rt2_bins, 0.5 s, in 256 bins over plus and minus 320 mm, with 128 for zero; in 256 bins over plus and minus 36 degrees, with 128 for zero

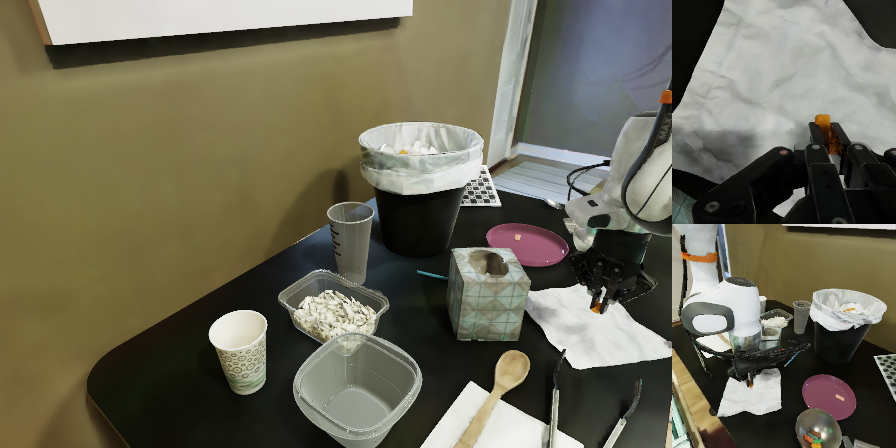R 296 -138 52, -1 1 -100, -99 14 1, 12. Camera 221 604 543, 63 -62 -46, -72 -69 -4

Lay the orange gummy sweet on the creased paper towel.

0 131 124 125 128 128 121 254
